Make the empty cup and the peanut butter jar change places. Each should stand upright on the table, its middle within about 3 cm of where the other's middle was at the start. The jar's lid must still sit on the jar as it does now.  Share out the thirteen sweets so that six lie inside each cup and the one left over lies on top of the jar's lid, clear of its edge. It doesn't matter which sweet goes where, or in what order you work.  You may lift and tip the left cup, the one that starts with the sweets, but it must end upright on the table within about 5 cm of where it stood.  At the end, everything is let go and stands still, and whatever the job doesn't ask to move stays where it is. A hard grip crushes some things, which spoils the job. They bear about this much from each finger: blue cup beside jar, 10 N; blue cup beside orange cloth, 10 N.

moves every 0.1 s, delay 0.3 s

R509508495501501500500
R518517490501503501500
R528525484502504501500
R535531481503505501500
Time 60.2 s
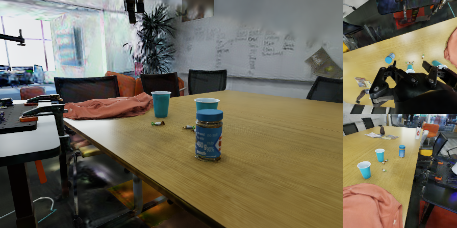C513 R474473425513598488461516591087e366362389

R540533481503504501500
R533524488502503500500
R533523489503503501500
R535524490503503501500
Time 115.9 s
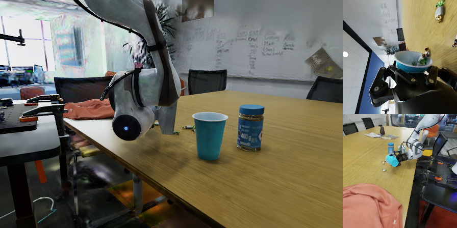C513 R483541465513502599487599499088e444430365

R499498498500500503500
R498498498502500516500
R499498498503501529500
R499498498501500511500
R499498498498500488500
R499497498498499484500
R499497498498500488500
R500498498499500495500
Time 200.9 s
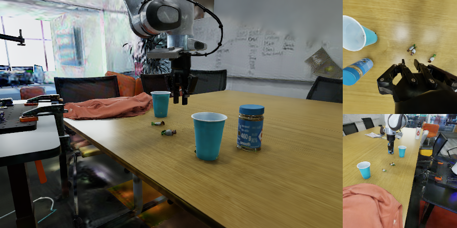C513 R506537446501600499430502572037e429393408

R495506512501504501500
R495506512501503501500
R496505512501503501500
R497505511501503501500
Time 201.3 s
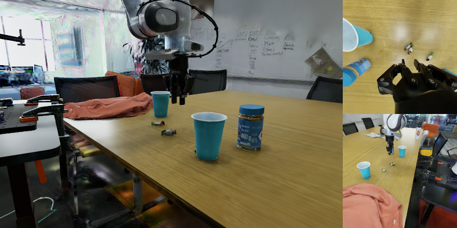C513 R505539449501600499433502574037e429393410

R498504510501503501500
R499503507502502502500
R500502505
R501501504
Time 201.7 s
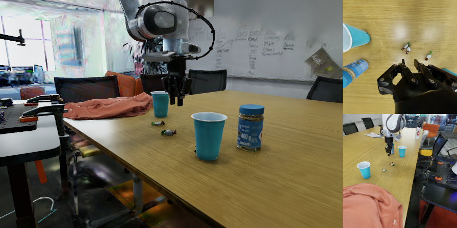C513 R503540451501600498434502575037e429394412

R501501504
R502501504
R502501504
R502501503
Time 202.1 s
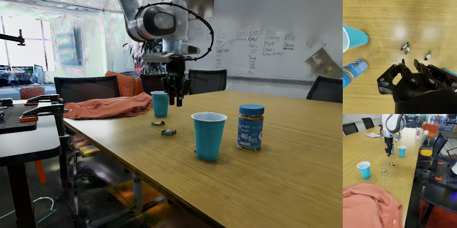C513 R503540452501600499435501576037e429394412

R501501502
hold
hold
hold
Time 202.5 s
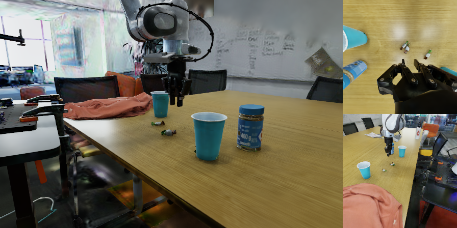C513 R504541453500600500436500577037e430395412

R498499500
R498498500
R499498499
R499499499
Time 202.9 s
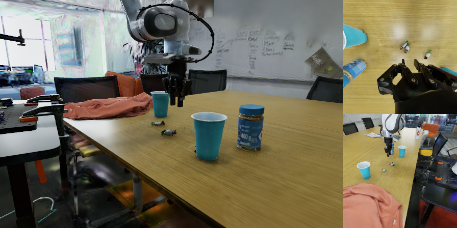C513 R504541453500600500435500576037e430395412

hold
hold
hold
R496509496
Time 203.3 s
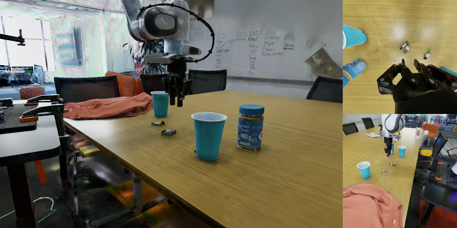C513 R504541453500600500435500576037e430396412

R492519493
R488532491
R486543490
R490538492
R495541493500500497500
R500542495500500496500
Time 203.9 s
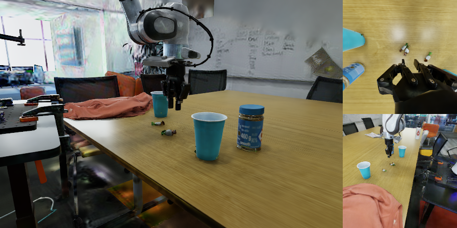C513 R501547451497600500436498577037e432398412

R503537497499499496500
R506533499499499496500
R508526500499499496500
R509521501499498495500
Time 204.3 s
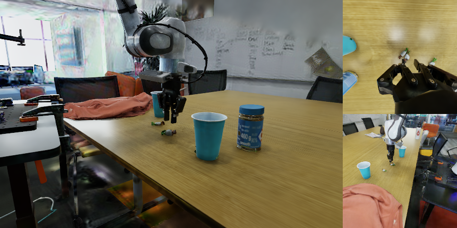C513 R497558449496600501436497577037e435404413

R509514500499498495500
R506512499498498496500
R506509498498498496500
R507506499498498496500
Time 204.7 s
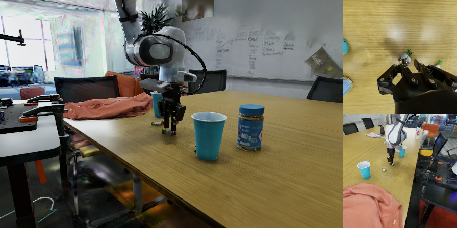C513 R498563450497600502437497577037e437408414

R507504499498498496500
R507504499498498496500
R505503499499499496464
R503503500499500497464
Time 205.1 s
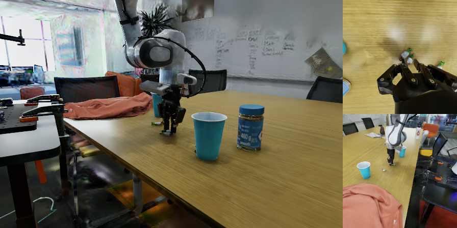C513 R498565450497600501436497577037e438410414

R501502500499501499467
R499500500500501500477
R499500500500501500480
R499500499500501500480
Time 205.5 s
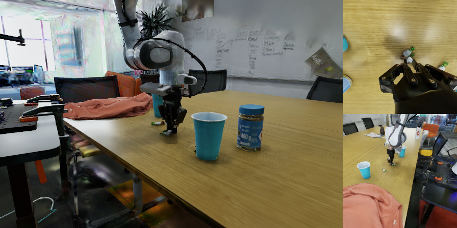C513 R500566450500600500435500576023e438410416

R499500499500501500480
hold
hold
hold
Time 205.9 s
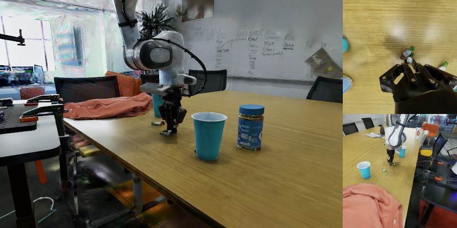C513 R500566450500600500436500576021e438410416

hold
R499490499
R499479499
R499461499
R498444499
R494433498
R489428497
R486444496500500504490
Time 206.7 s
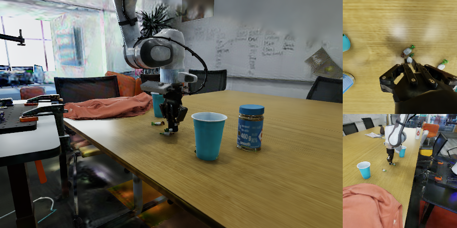C513 R502561450502600500436501577021e436407415

R484463496500500504490
R483480495500500504490
R484491496500500504490
R486494497501500504490
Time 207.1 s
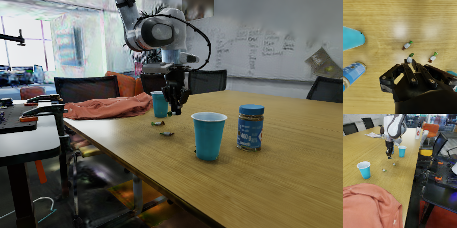C513 R503546451504600499435503576021e431398414

R489492498501500504490
R492491499501500503490
R495491499
R496493500
